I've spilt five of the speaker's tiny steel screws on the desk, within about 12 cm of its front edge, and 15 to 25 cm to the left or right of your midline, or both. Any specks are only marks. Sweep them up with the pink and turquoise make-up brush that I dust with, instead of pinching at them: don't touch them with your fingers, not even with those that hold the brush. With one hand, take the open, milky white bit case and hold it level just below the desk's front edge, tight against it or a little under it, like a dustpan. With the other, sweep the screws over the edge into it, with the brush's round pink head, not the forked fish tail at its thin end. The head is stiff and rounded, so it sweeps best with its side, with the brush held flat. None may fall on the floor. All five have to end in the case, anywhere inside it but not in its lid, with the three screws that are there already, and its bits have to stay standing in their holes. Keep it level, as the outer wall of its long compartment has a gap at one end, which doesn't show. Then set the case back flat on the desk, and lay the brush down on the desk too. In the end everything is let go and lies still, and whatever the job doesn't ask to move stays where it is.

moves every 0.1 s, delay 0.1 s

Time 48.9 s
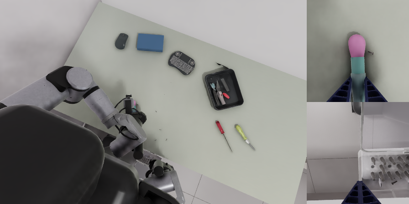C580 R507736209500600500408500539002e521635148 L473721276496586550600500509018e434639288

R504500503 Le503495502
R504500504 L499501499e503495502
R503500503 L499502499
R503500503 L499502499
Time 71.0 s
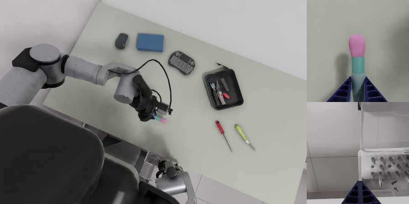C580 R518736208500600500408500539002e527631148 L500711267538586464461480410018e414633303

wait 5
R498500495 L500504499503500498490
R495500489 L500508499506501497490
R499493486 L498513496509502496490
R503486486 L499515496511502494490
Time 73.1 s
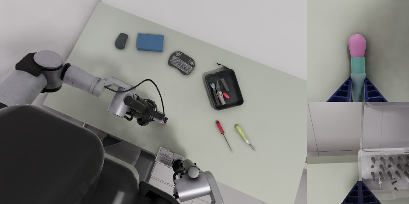C580 R533718214499600499408500539002e542618152 L500721266545587479458500409018e411638300

R510500524
R512500525
R511499526
R506500513
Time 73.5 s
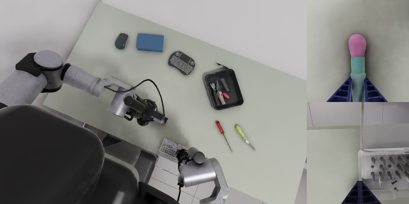C580 R538718224500600500408500540002e545625158 L500721266545587479458500409018e411638300

R504501511
R504503511
R505502513
R504502509
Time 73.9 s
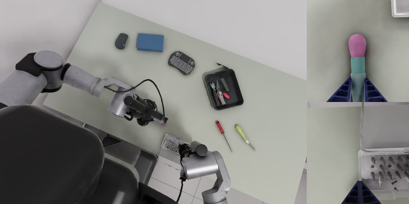C580 R540718229500600500408500539002e547628163 L500721266545587479458500409018e411638300

R503501508
R503501506
R501500504e498506502
R500502502e496506501
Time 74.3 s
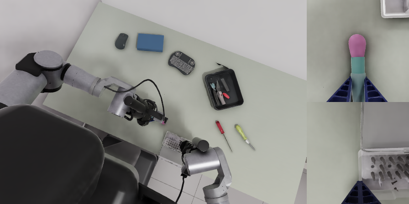C580 R541719232500600500408500539002e548630165 L500721266545587479458500409018e411638300

R502504503
R503505502
R501505502
R500503502
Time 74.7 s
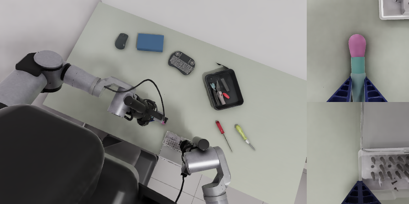C580 R541720232500600500408500539002e547632166 L500721266545587479458500409018e411638300

hold
hold
hold
R500501500500500500514 L500500500500500500514
R500501500500500500508 L500500500500500500506
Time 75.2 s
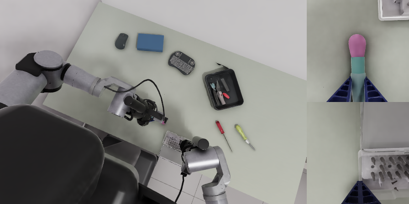C580 R541721232500600500408500539004e546632166 L500721266545587479458500409019e411638300

hold
hold
hold
hold
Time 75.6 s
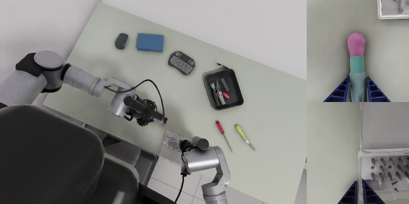C580 R541721232500600500408500539009e546632166 L500721266545587479458500409024e411638300

hold
R500500501500500500505 L500500500500500500512
R500500501500500500505 L500500500500500500512
L500500500500500500506
hold
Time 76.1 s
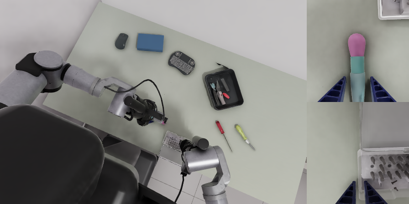C580 R541721233500600500408500539013e547632166 L500721266545587479458500409035e411638300

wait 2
R500489499 L500489500
R500479499 L500479500
R502465501 L501466501
R501457501 L500458500
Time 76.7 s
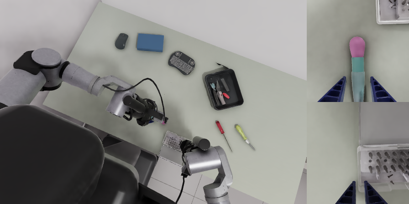C580 R541715232499600499408500540013e548629166 L500715266545587479458500409035e411635302

R502462502 L501462500
R501471501e503491497 L500471500
R501485500e499498498 L499486500
R501495501 L500495500
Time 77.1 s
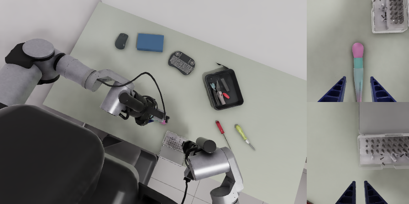C580 R541702232500600500408500539013e551624165 L500702266545587479458500409035e411629305

hold
hold
hold
hold
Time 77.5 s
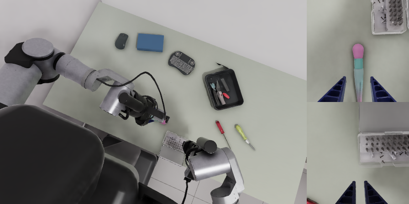C580 R541701233500600500408500540013e551624165 L500701266545587479458500409035e411629305

hold
hold
hold
hold
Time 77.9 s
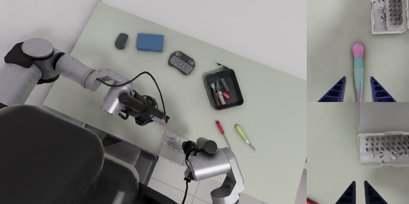C580 R541701233500600500408500539013e551624165 L500701266545587479458500409035e411629305

hold
hold
hold
hold
